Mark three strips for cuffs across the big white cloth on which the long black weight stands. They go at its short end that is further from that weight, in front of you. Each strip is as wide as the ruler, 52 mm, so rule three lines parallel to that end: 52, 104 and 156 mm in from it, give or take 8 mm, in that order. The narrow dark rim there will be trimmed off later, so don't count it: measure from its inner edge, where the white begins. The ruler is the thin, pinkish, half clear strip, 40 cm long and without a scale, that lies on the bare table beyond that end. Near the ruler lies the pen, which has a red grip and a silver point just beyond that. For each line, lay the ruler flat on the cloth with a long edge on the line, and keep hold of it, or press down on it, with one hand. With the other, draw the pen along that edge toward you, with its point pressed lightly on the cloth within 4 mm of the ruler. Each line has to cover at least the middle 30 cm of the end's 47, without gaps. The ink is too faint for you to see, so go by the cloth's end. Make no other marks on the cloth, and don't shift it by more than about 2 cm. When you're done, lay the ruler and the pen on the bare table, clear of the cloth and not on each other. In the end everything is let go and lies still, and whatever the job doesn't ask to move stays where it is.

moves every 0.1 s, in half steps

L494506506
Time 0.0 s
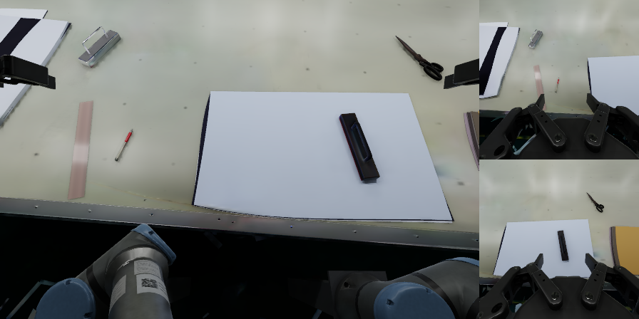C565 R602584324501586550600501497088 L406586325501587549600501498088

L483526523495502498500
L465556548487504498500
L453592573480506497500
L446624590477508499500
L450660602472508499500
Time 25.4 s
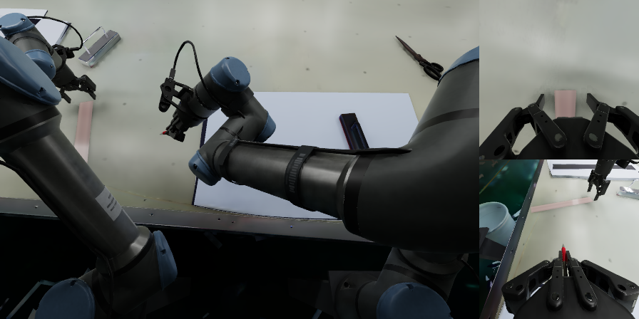C565 R447656343436577503504500600010 L349687397500600500598500520087

hold
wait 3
L502502499500500500472
L502504499500500500472
L504504498500500500474
L504504498500500500491
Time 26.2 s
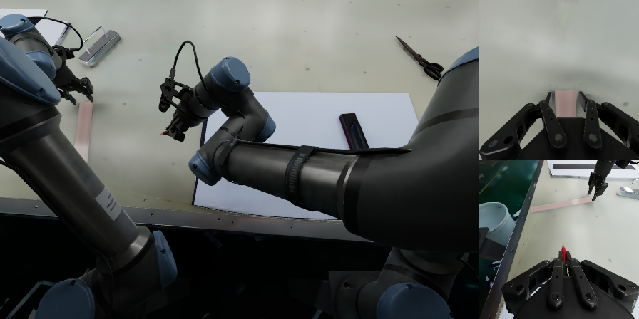C565 R447656343436577503504500600010 L349688396500600500598500520060

L505504497
L504504498
L505504497
L504502498
L504502498
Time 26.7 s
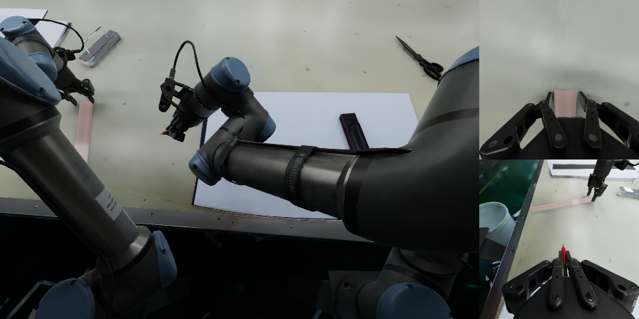C565 R447656343436577503504500600010 L349689396500600500598500520060

L503502501
hold
L503504501
L502506499
L502506499
L504506498
L502506499
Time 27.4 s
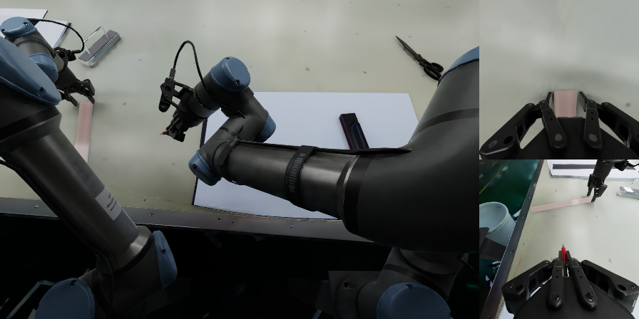C565 R447656343436577503504500600010 L349689396500600500598500520060

L502506499
L503506501
L503506501
L503506501
L502506499
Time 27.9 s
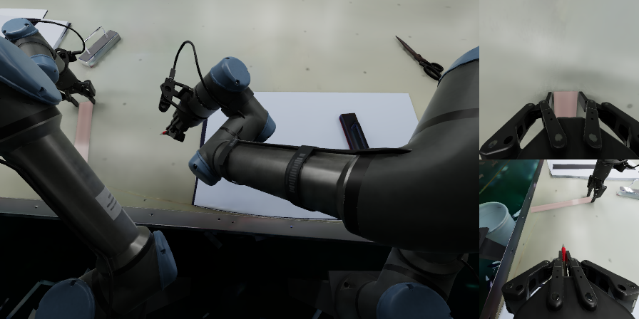C565 R447656343436577503504500600010 L349690396500600500598500520060

L502506499
L502506499
L502506499
L500500500
hold
hold
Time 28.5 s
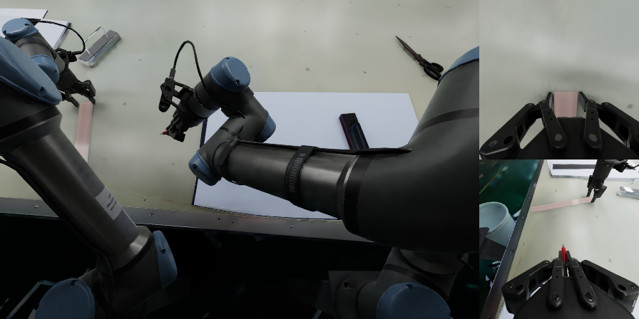C565 R447656343436577503504500600010 L349690396500600500598500520060

hold
hold
L500498500
hold
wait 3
L500500500500500500485
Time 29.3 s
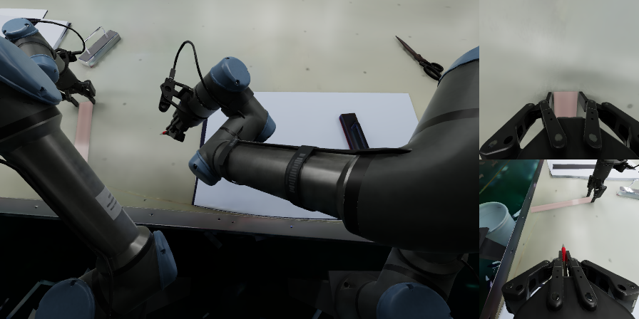C565 R447656343436577503504500600010 L349690396500600500598500520059

L500500500500500500485
L500500500500500500486
L502502499500500500493
L502502499500500500494
L502502499500500500494
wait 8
R502500499502498499490
R506504494505494497490
R513508486513486495490
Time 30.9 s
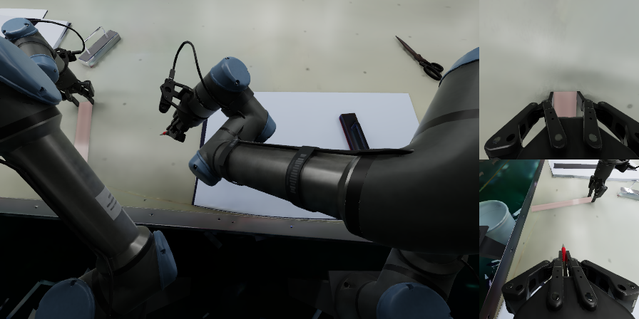C565 R448657343437577503502498600010 L349690396500600500598500520051

R519514476522480490490
R525516471528472485490
R529518466533468482490
R537520464536462478490
R544522458540456476490
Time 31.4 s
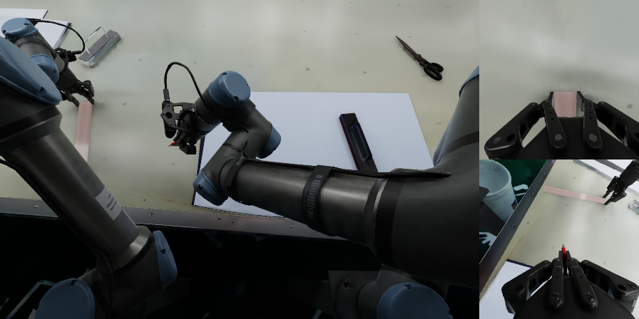C565 R455661336446584508476476594010 L349690396500600500598500520051

R548522458540450474490
R554524457542448473490
R558524460541446471490
R563522461542444468490
R562520464539442468490
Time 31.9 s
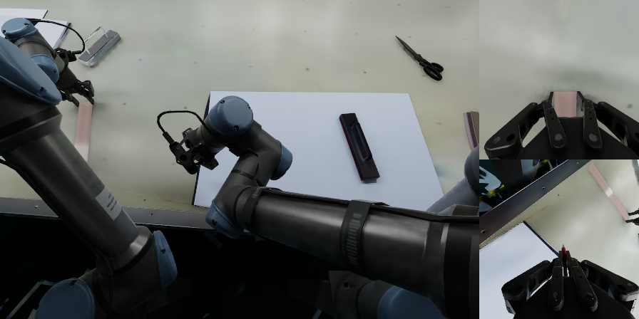C565 R467666326461590517434460564010 L349690396500600500598500520051

R563518466538444468490
R561516470533446469490
R559514475531450470490
R553512481526454472490
R548510483523460476490
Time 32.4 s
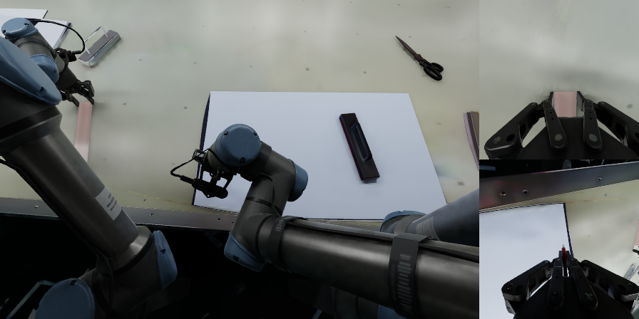C565 R481669320474593527408468521010 L349690396500600500598500520051

R538506486518466479490
R531504490514476483490
R518504495507484492490
R508502498503494496490
hold
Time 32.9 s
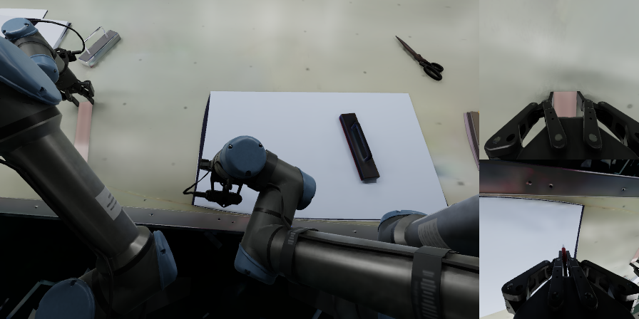C565 R486670318478593530403475505010 L349690396500600500598500520051

hold
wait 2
L502486499
L502470499
L500454500
L499450503
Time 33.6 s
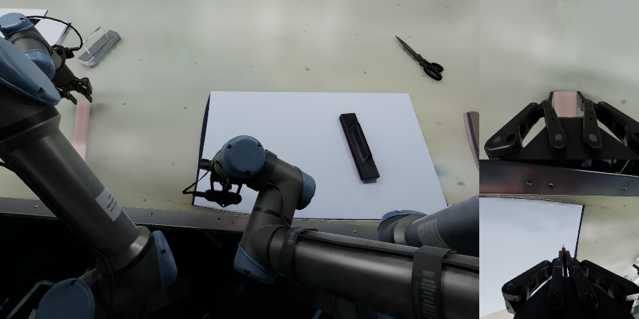C565 R486670319478593530403475505010 L350685396500600500598500520051

L499466503
L501484502
L501496502
hold
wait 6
L518500508
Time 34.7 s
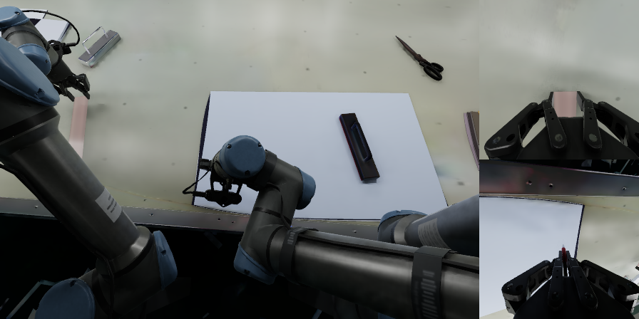C565 R486670319478593530403475505010 L350682396500600500598500520051

L569502531500504500490
L644504561500510500490
L719508582500514500490
L779512584500516500490
L696510552500510500490
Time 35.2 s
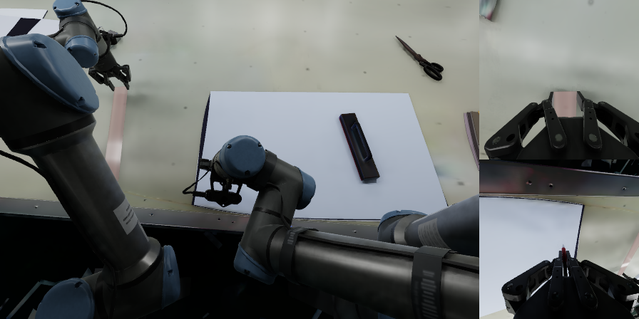C565 R486670319478593530403475505010 L390683410500600501599500512051

L719510539498512501490
L757512526498514501490
L731510521497514499490
L720510500499512498490
L729510484500512500490
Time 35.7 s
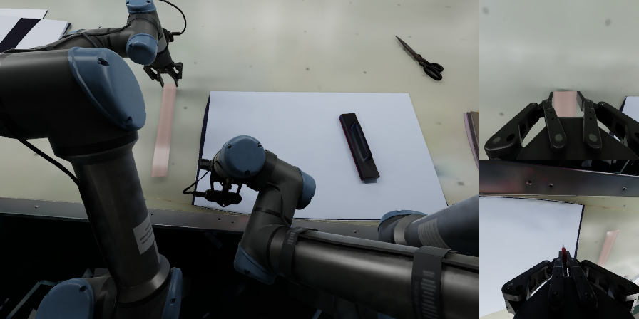C565 R486670319478593530403475505010 L439684415500600500600500502051

L704512483500512500490
L668510475498510501490
L640508473498508501490
L643508471498508501490
L559506484
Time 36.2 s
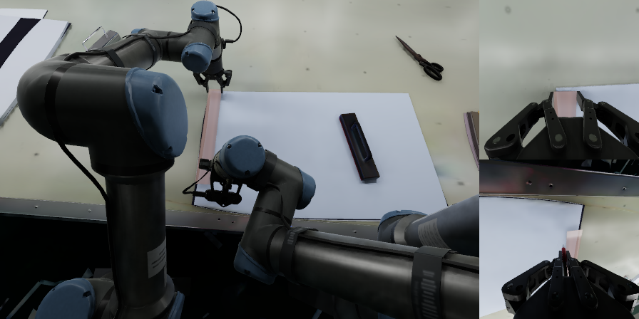C565 R486670319478593530403475505010 L477685409500600500600500495051

L512504498
L499504498
L499504498
L499504498
L498504501
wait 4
L499502498
L499504498
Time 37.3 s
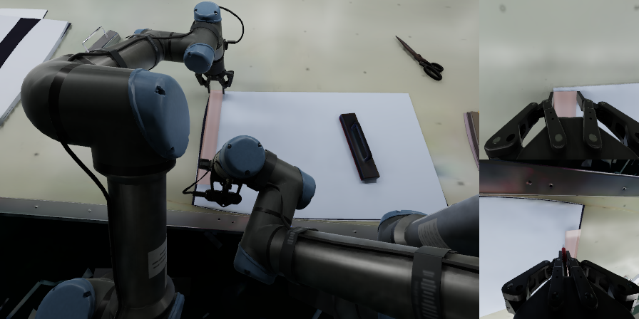C565 R486670319478593530403475505010 L478686409500600500600500495051

L499506498
L500504500
L499506498
L499506498
L499508498
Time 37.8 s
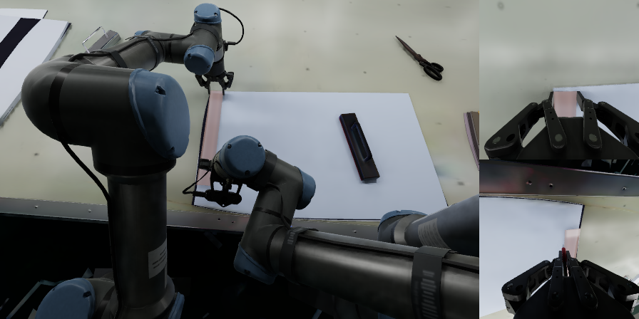C565 R486670319478593530403475505010 L478687409500600500600500495051

L499506498
L499506498
L499504498
L500504500
L499506498
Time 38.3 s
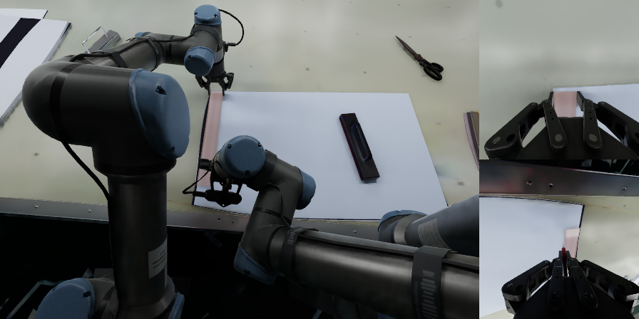C565 R486670319478593530403475505010 L478688408500600500600500495051

L500506500
L499504498
L500504500
hold
L500502500
L500500500
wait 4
L500502500502500499490
hold
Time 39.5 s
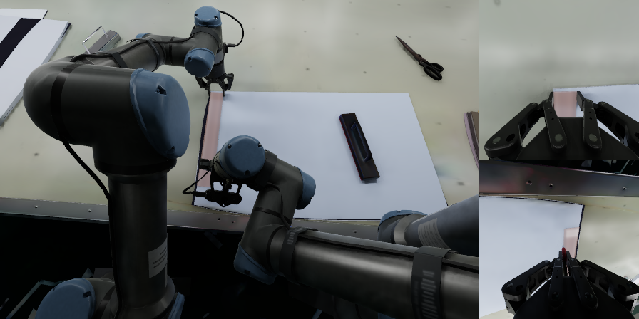C565 R486670319478593530403475505010 L478689408500600500600500495051

hold
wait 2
R496500514
R483498552
R469496612
R464498669
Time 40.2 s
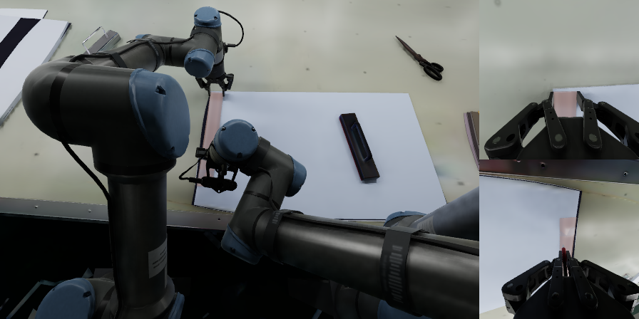C565 R482669331478593530403475505010 L478689408500600501600500495051

R475508715
R496518743
R523526751
R544530730
R552530686
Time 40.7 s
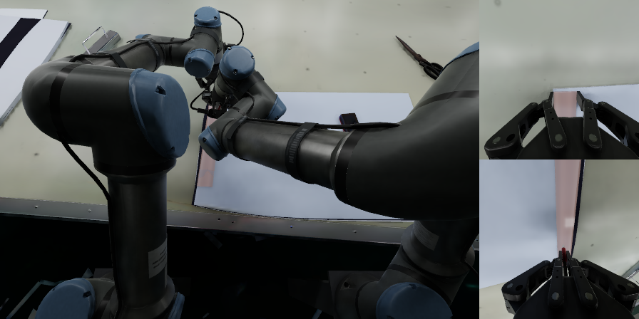C565 R484674383478593530403475505010 L478689408500600501600500495051

R543524622
R523510556
R508502514
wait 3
R501502502
R499502503
R499504503
R499506503
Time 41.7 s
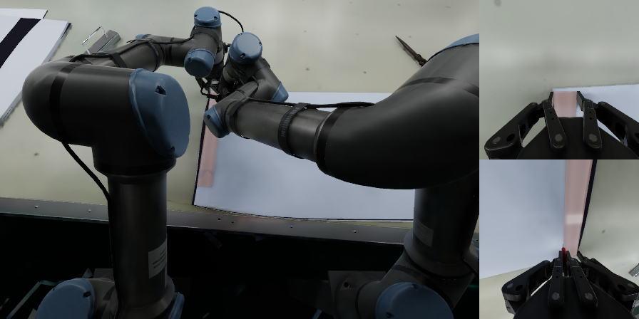C565 R488676394478593530403475505010 L478689408500600501600500495051

R499506503
R499506503
R499506503
R499506503
R497506504
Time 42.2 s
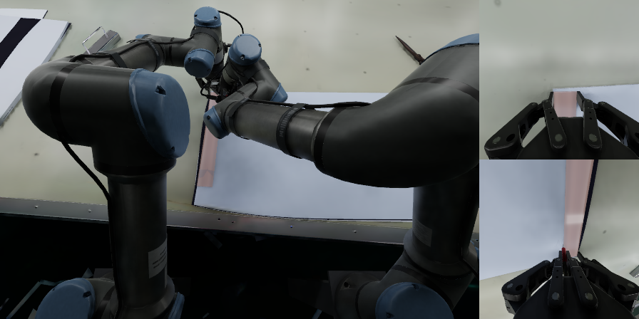C565 R487677394478593530403475505010 L478689408500600501600500495051

R497504504
R499504503
R498504501
R499504503
R499506503
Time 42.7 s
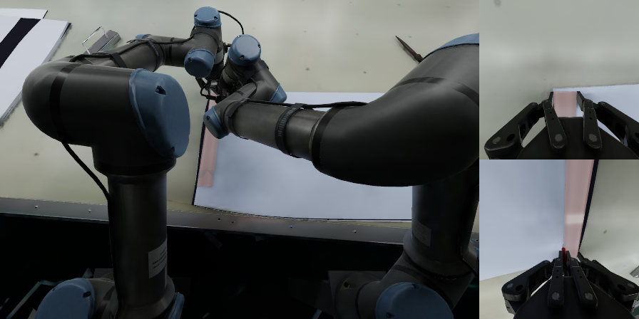C565 R487678395478593530403475505010 L478689408500600501600500495051

R499504503
R499506503
R499504503
R499504503
R501504502
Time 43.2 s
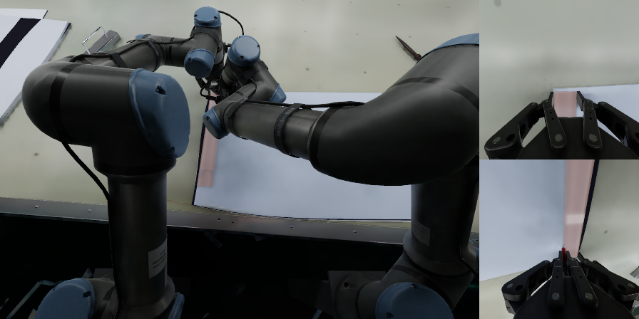C565 R487679395478593530403475505010 L478689408500600501600500495051

R501506502
R498504501
R498506501
R498504501
R498504501
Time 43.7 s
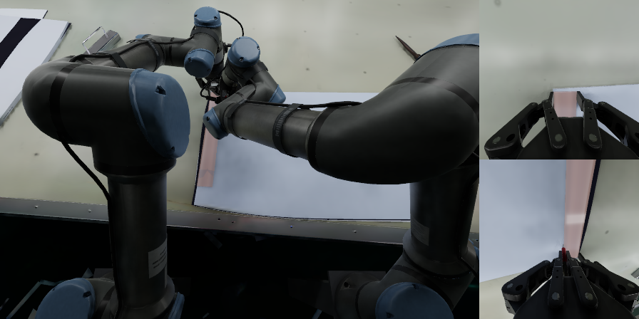C565 R487680395478593530403475505010 L478689408500600501600500495051

R498504501
R498504501
R498504501
R498504501
R498504501
R500500500
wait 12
R501500497
R499500494
R500500491
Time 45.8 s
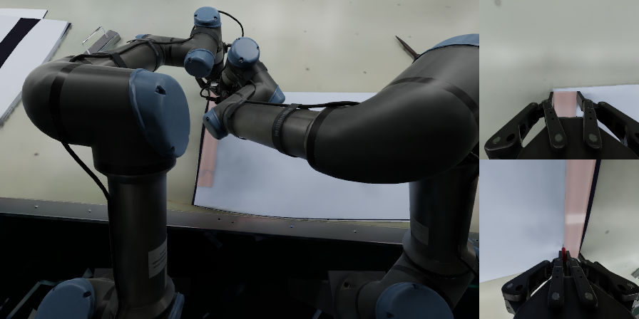C565 R487680395478593530403475505010 L478689408500600501600500495051

R499502489
R500502487
R499502485
R499500482
R498500483
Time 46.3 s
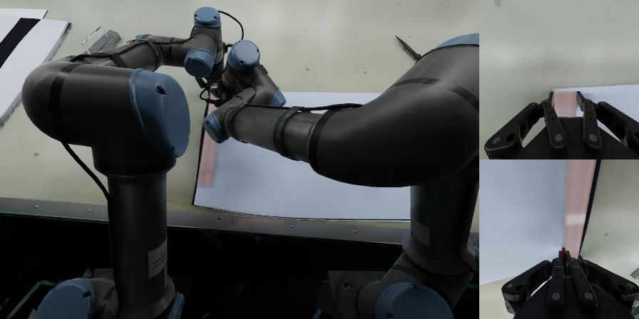C565 R487680393478593530403475505010 L478689408500600501600500495051

R499500482
R498500483
R498502483
R498502483
R498502483
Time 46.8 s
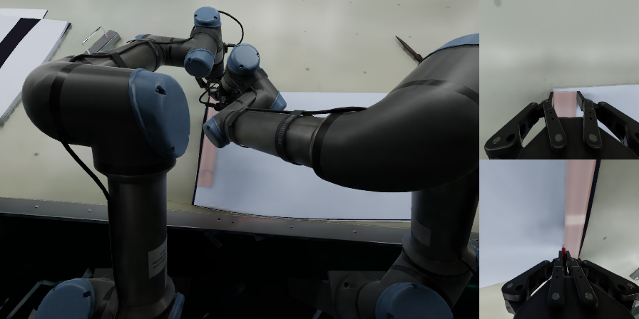C565 R486680389478593530403475505010 L478689408500600501600500495051

R499502480
R497500481
R499500480
R498500483
R498502483
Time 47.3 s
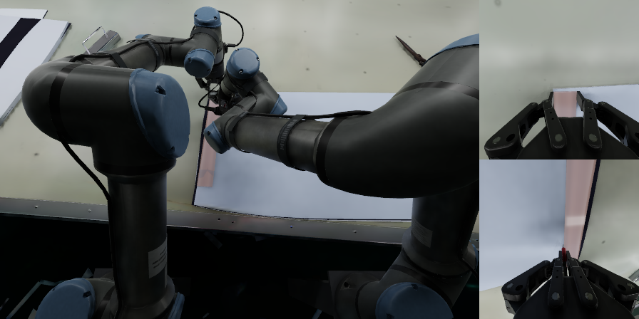C565 R486680386478593530403475505010 L478689408500600501600500495051

R498502483
R499502482
R499502482
R498502483
R498502483
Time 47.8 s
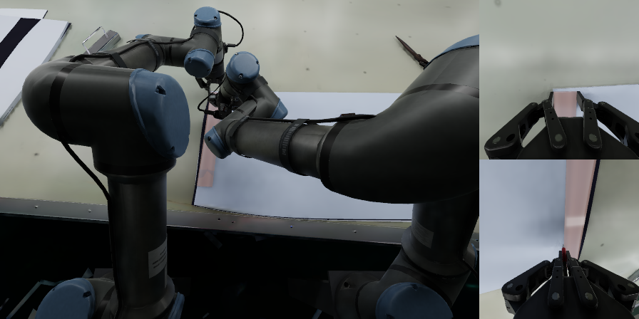C565 R486680383478593530403475505010 L478689408500600501600500495051

R498502483
R499502482
R499502480
R499502480
R499502482
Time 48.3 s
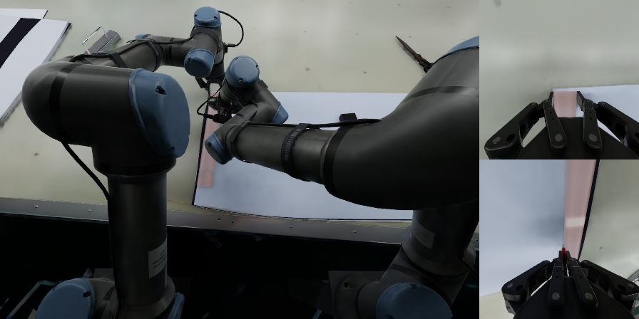C565 R486680379478593530403475505010 L478689408500600501600500495051

R499502482
R499502482
R498502483
R498502483
R499502482
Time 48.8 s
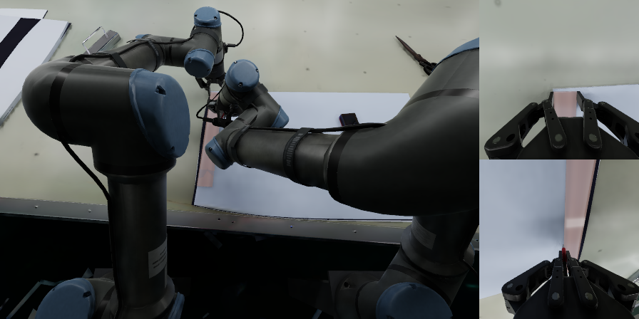C565 R486680376478593530403475505010 L478689408500600501600500495051

R499502480
R499502482
R497502481
R499502482
R499502480
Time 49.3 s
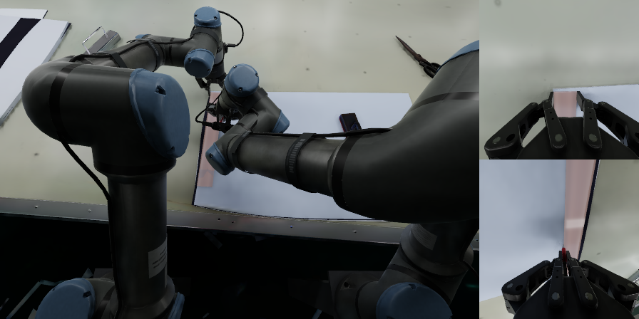C565 R485680373478593530403475505010 L478689408500600501600500495051

R499502482
R499502482
R499502482
R499502482
R498502483
